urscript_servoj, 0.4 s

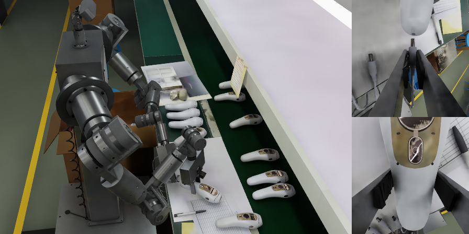R joints 120 -86 -98 -101 -8 128 49, 382 -274 59, 12 -8 -99, -55 -84 0, 51. L joints 42 104 -1 -67 -31 55 -88, 289 -215 65, 15 -63 -76, -35 -75 56, 9. Camera 103 -1553 1337, 12 82 -56, 99 -14 0
servoj([2.0972, -1.5067, -1.7052, -1.7543, -0.1482, 2.2307, 0.8607]) # right
rq_move(120) # right
servoj([0.7307, 1.8128, -0.0122, -1.1746, -0.5488, 0.9639, -1.5405]) # left
rq_move(231) # left

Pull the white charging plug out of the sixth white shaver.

servoj([2.0972, -1.5067, -1.7050, -1.7543, -0.1484, 2.2307, 0.8591]) # right
rq_move(228) # right
servoj([0.7150, 1.8036, 0.0190, -1.1953, -0.5551, 0.9610, -1.5772]) # left
rq_move(255) # left
